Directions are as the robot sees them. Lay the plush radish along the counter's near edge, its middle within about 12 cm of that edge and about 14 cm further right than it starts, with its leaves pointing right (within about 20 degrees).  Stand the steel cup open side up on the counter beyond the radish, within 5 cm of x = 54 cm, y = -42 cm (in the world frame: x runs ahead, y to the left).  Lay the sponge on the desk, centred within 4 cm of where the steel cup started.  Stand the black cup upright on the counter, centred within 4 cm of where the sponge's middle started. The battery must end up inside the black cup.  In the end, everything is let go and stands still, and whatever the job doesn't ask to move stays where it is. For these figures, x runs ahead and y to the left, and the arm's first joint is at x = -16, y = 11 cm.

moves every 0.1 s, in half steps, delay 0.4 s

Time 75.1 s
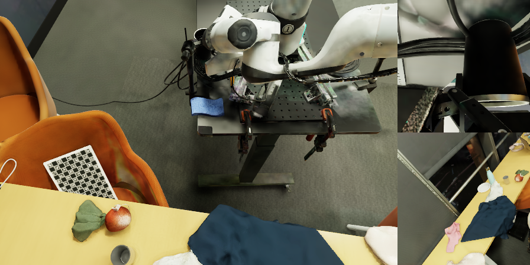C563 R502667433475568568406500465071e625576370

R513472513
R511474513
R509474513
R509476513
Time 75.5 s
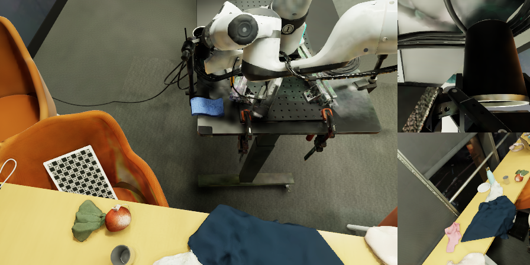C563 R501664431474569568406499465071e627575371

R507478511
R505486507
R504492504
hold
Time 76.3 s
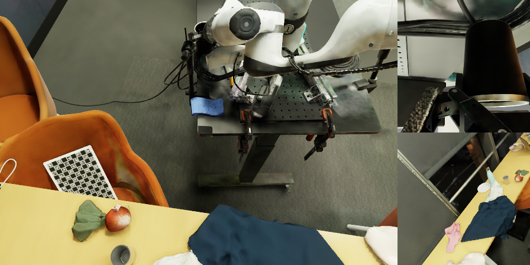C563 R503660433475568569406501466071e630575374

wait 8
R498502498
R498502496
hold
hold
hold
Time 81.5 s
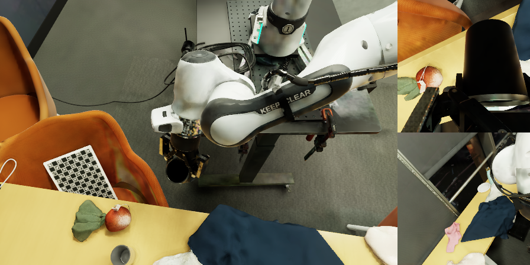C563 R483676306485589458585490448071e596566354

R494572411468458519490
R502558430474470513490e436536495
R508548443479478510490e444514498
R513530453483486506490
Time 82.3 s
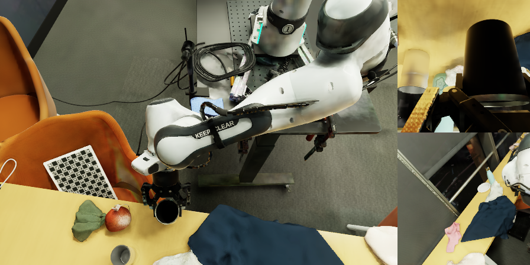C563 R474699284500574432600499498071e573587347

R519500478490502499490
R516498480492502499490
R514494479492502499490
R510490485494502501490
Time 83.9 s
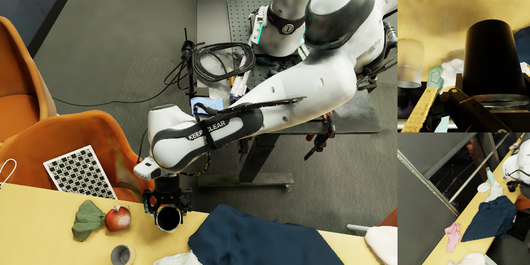C563 R475700279500569427600501501071e568585347

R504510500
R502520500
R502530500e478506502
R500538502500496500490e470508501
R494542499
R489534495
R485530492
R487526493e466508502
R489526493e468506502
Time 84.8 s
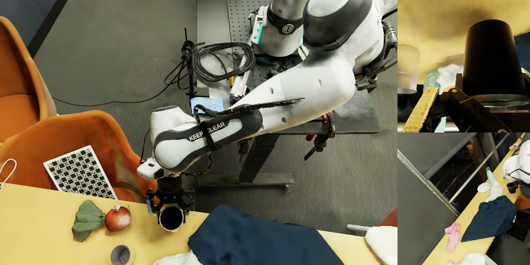C563 R477703280501569428600501502071e568585347

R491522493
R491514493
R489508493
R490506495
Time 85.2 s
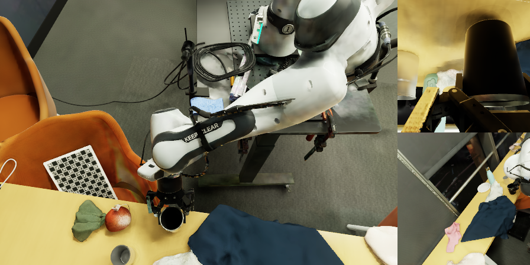C563 R477706280502568427600501503071e564586347

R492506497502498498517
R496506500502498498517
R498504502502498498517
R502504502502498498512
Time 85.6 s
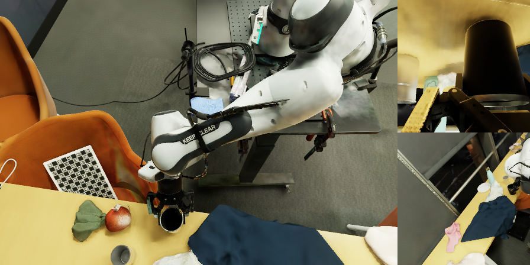C563 R477708280501568427600501502071e563586347

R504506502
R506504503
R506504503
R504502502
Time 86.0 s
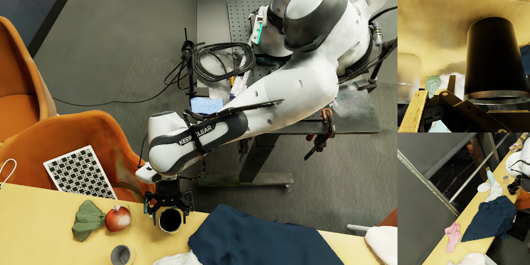C563 R475708279502568427600501503087e561586348

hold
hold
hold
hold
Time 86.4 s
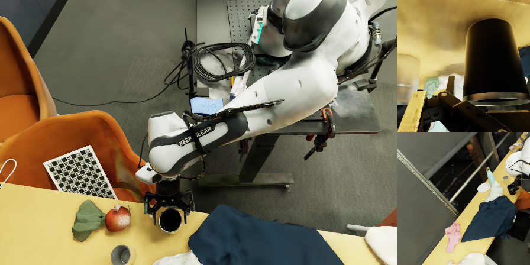C563 R476709279502569427600501504088e560586348

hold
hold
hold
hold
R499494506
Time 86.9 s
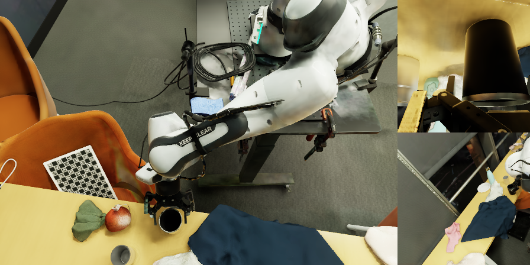C563 R476709279503569427600500504088e560586348

R499490508
R500470520
R499450532
R503426547502500500500
R508408557504498500500
R520404573519492496500e534398506
R533408586533488494500e539396508
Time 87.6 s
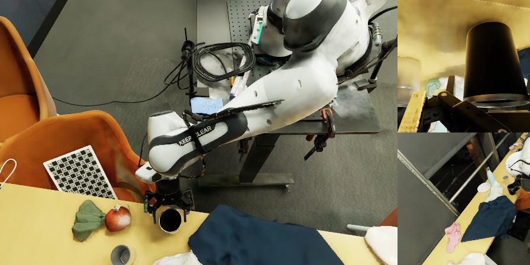C563 R475708280502569428600500503088e561585348

R545408602551494490500
R554406613563500491500
R563406626575514496500
R566410632580526505500
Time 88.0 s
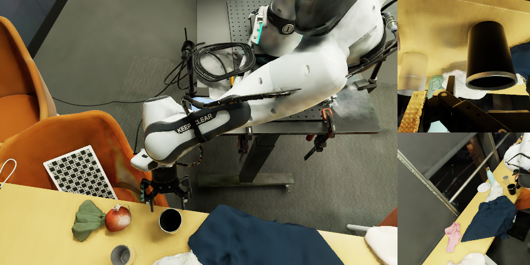C563 R474701288503573432600501505088e563579347

R570416634575540514475
R572424637568550522475
R566434634555556528478
R560440631545558533489
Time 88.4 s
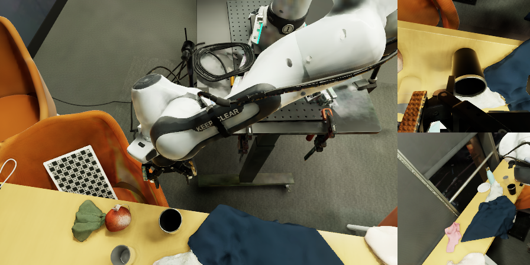C563 R479689304509591459599493507088e571566349

R549448622533556534500
R538452615524556535500
R528458610514556534500
R523462605508554535500
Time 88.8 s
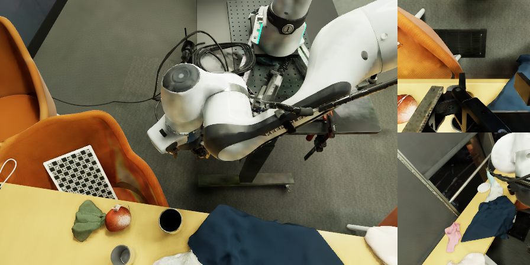C563 R491677326497600499598503481064e595560355

R521464605502556532500
R523466603497556532500
R521470599491556529500
R520474593487554527500
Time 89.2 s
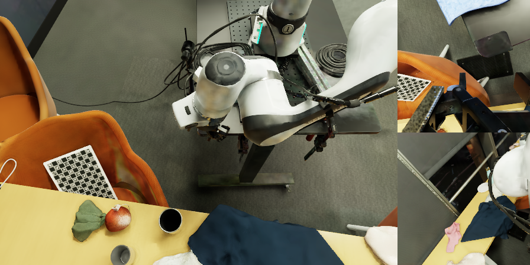C563 R499672342485598515588520456064e613561364

R519478585481550524500
R518482578479548522500
R518488578478548522500
R519494581476548519500
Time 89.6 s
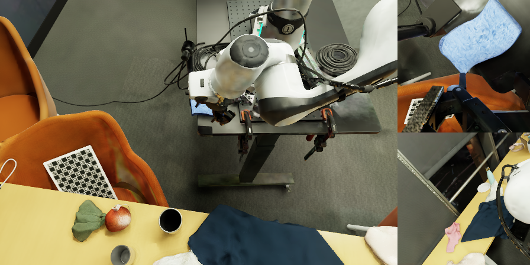C563 R504670359478595522569531434064e624562372

R523506583474550515500
R527514587473552511500
R529526582474552503500
R530534574472552495500
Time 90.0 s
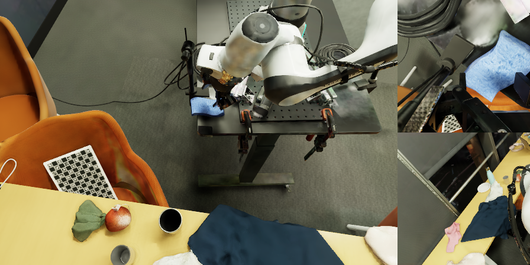C563 R507668373475594522547531417064e631562379

R532540558471552485500e441442453
R533546544470550477500e415438428
R535542526469548466500
R535534514468544462500
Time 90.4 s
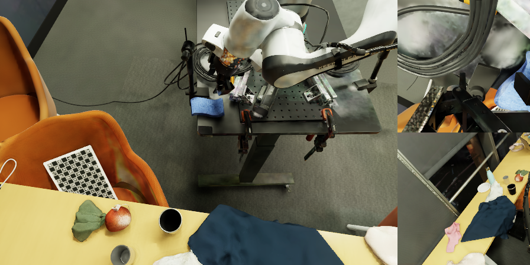C563 R510670386476595519525525407064e634562384

R532516500468534462500
R526500487468526462500
R520488480473516469500e396438456
R516484480479510474500e412444472
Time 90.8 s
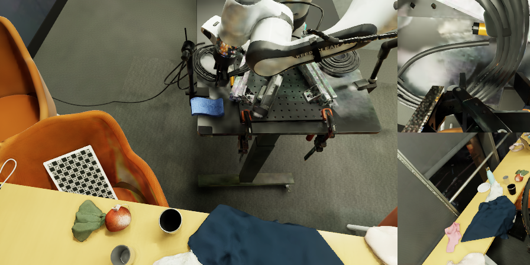C563 R515675397487598515503515401064e627558377

R511486475484504482500
R507490475485502486500
R503492474489500493500
R499494476490498497500
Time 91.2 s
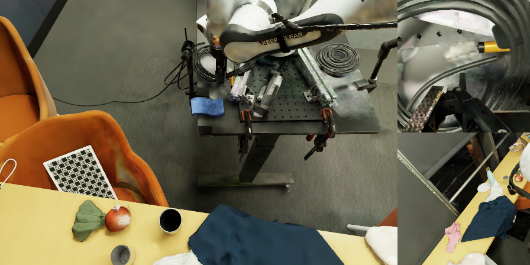C563 R519677401509599504488506401064e611552366

R494494477492498499500
R494494477492498499500
R494494477492498499500
R496494481494498499500
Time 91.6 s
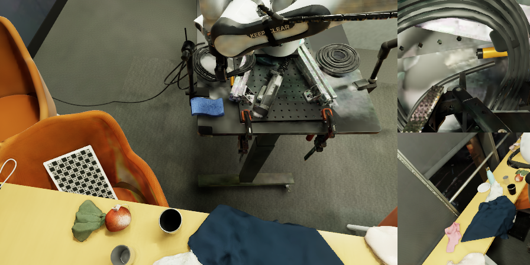C563 R521676400516599501485503401064e605548364

R497496488
R499498494
hold
hold
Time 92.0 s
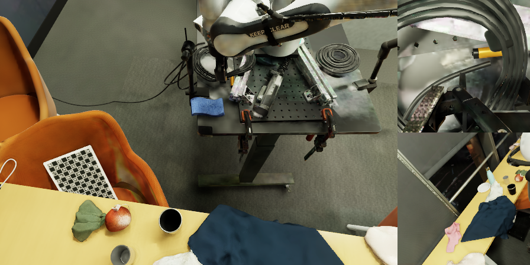C563 R521676399516599500486502401064e605548364

hold
hold
R504504502500500498500
R508506501
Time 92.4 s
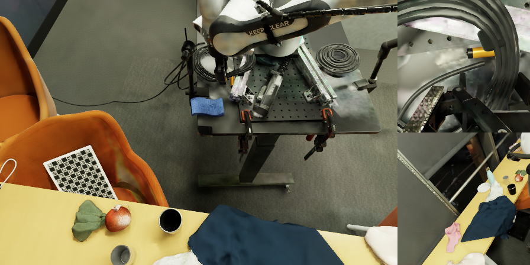C563 R521675397516599498487500401064e604546365

R516510500501502494500
R526514499501504492500
R530522501501504490500
R530528501501504492500
R524532501503502494500
R516532498
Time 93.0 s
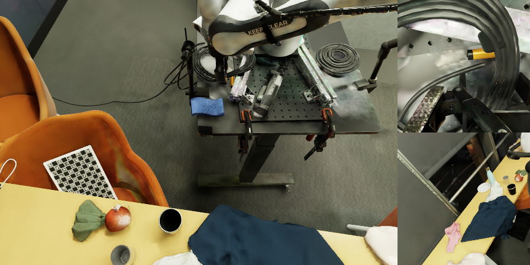C563 R521676397518598497486499401064e604546364

R508528497
R504524496
R502518500e496504496
R500516502e496502498
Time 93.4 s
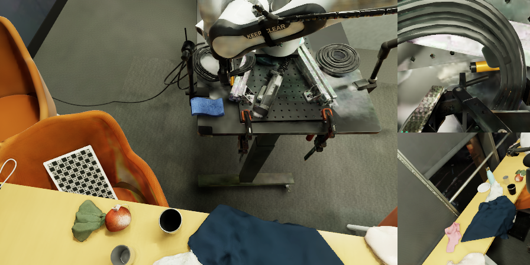C563 R525678398522597497486501401064e602546364

R498512502
R496512502499502506500
R496510502499502506500
R498510502499502506500
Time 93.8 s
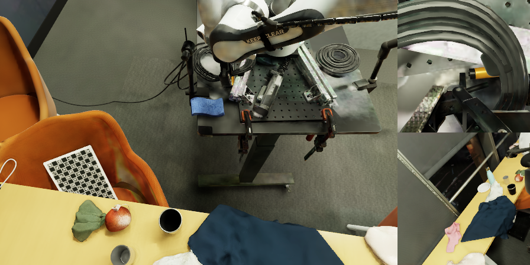C563 R527680397524597497486501401064e601547363

R500508504502502504460
R500506504502500502460
R500502504502500502460
R500500502500502502460
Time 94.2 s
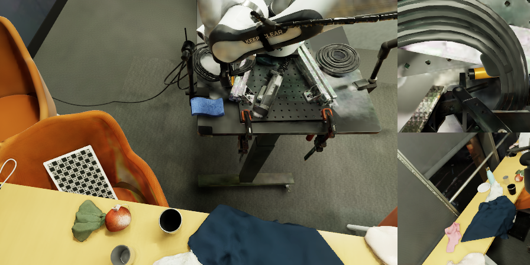C563 R526681397523597497485500401064e600547362

R502500504502502500460
R502500504502500500460
R502500504502500500460
R502500504
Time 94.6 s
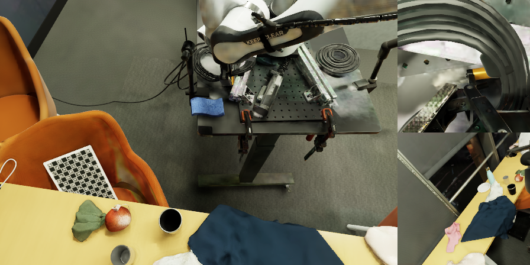C563 R526682397521598497485500401043e600547363

R502500504
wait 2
R498498502
R492496503
R485490504
R477486504
R477486504
R475486503
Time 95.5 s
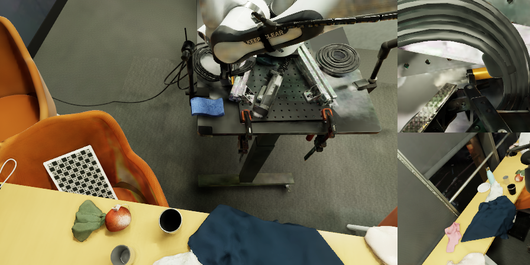C563 R526682397521598497485500401043e600546363

R478486502
R480488500
R482490498
R482490496
R484490496
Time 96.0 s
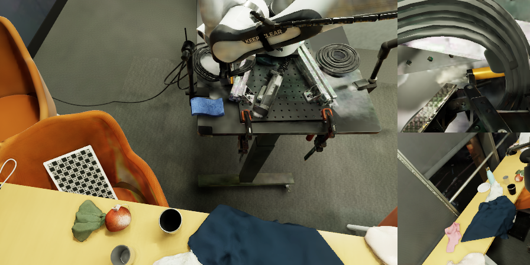C563 R525681398521598497484501401043e600546362

R484490496
R484492496
R490494499
R496498500
hold
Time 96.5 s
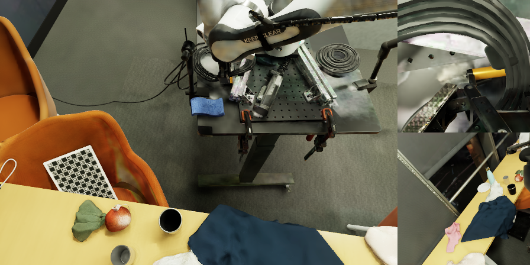C563 R524681398521598498485501401043e599546362

R504500500
R504500500
hold
hold
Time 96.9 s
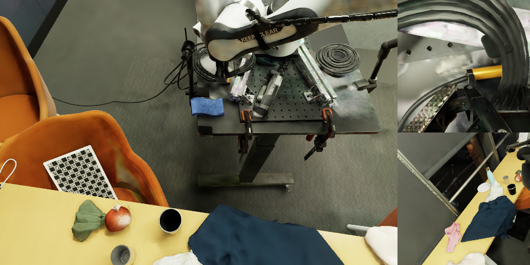C563 R522680398520598498485501401043e598546362

hold
hold
R500502498498496502490
R498502498498494504490
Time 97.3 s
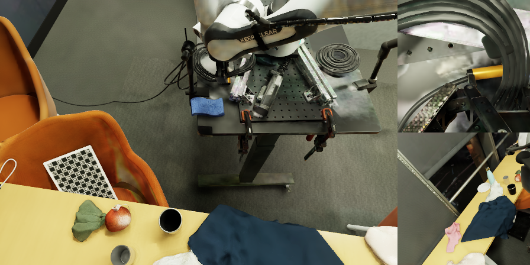C563 R523680398521598497485501401043e598547361

R492502499497482510490
R486502498496472516490
R480500500497460526490
R477494506497454532490
R481496510499456530490e563504531
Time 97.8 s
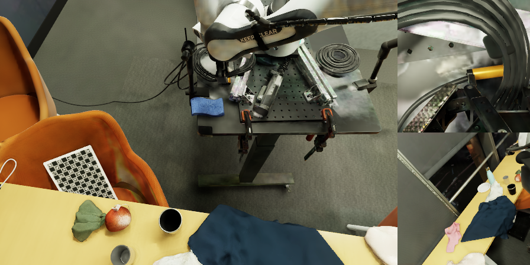C563 R523680398521598497487500401043e599547362

R482498514501460528490e551504528
R484508514502474520490
R485514512500484516490
R485518510501492510490
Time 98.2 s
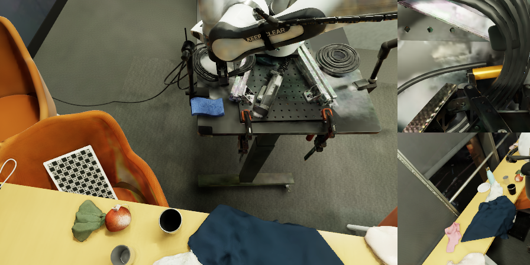C563 R520679396513599497507496400043e603548363

R485516510501496508490
R485514510503500508490
R485512506501502506490
R487512505501502506490e481492492
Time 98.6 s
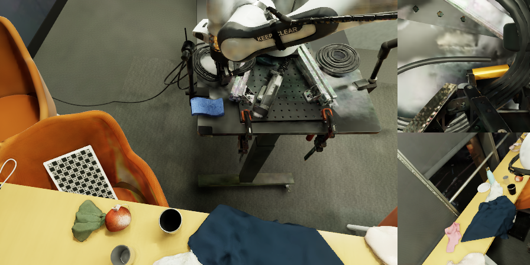C563 R519680397506600497521496402043e608549365

R488510503501502506490e483490494
R490508503501502506490
R492508501499502506490
R494508501499502506521
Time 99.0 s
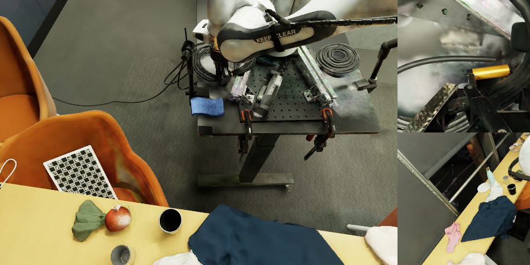C563 R518681398505600498523497403043e608551365

R498506500500502504521
R500504498500502502521
R504502496500500500514
R504502496498500500505
